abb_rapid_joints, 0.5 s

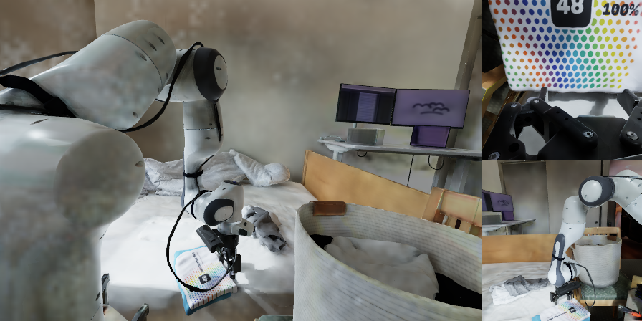R joints 14 45 -5 -128 27 171 16, 482 39 15, -3 1 -100, 52 86 0, 89. Camera -73 -303 552, 86 48 -17, 49 -87 5
MoveAbsJ [13.9,45.1,-5.1,-127.6,26.7,171.2,15.7], vmax, fine, tool0;
g_MoveTo 88.6;

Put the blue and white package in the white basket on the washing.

MoveAbsJ [15.8,44.3,-4.5,-130.8,29.8,174.9,20.0], vmax, fine, tool0;
